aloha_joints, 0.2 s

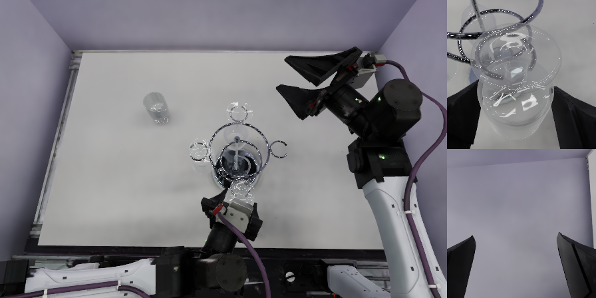R joints 1 77 70 7 -39 90, 393 -158 399, 76 65 -2, -2 0 -100, 86. L joints -85 86 57 4 -60 -24, 179 -66 214, 90 -38 -21, -38 -92 4, 68. Camera 71 -37 850, 35 2 -94, 2 -100 -1
[-1.481, 1.497, 0.997, 0.066, -1.039, -0.418, 0.79, 0.023, 1.341, 1.213, 0.117, -0.677, 1.575, 1.00]

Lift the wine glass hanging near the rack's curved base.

[-1.553, 1.480, 0.996, 0.019, -1.058, -0.443, 0.58, 0.041, 1.326, 1.202, 0.113, -0.636, 1.576, 1.00]
